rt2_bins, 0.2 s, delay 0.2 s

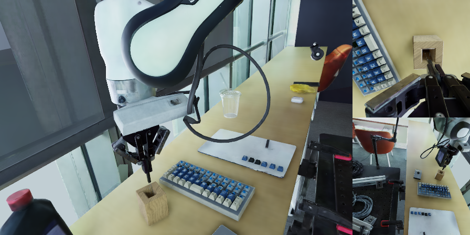R 664 280 150, 0 0 -100, 41 91 0, 8. Camera 352 557 450, 56 -72 -41, -81 -57 -9

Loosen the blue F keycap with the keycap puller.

0 126 121 142 131 124 116 255
